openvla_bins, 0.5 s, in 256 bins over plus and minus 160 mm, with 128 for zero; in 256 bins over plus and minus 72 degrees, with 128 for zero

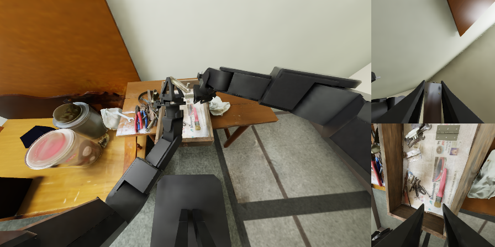R 66 -116 555, -27 41 87, 94 -7 33, 37. L -54 -160 391, -2 -97 -23, -59 20 -79, 30. Base. Camera 574, -1 -51 -86

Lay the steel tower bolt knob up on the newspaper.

123 105 91 125 113 125 98 130 125 141 120 124 133 0 128 128 128
